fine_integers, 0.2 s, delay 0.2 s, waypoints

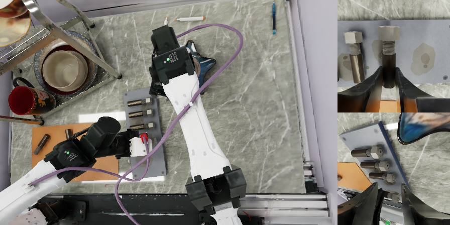R 421 -84 113, 7 30 -95, -18 -93 -31, 40. L 260 5 64, 5 -58 -81, -99 -14 4, 20. Camera 304 -194 707, 10 15 -98, 3 -99 -14
42141,-8421,11284,-28131,2704,-584,3953,26025,474,6369,20042,-17144,6063,2037

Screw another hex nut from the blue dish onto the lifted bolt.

47713,-11388,10036,-29282,-1771,-4616,3880,26877,1097,4386,20716,-17539,6126,0
